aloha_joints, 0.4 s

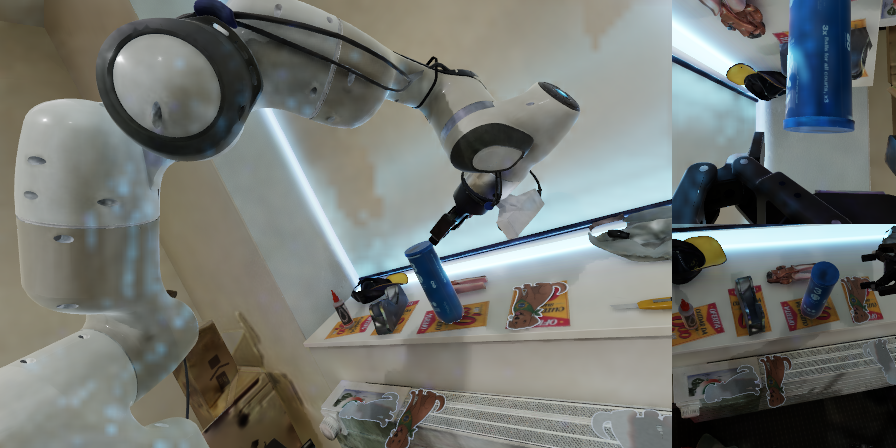R joints -57 37 34 -96 40 105 -124, 628 -103 235, 18 85 -49, -98 20 -1, 87. Camera 44 -459 400, 64 77 -4, 67 -59 -45
[-0.991, 0.647, 0.601, -1.670, 0.697, 1.826, -2.162, 1.00]

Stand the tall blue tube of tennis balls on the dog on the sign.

[-0.993, 0.644, 0.604, -1.695, 0.697, 1.833, -2.161, 0.99]
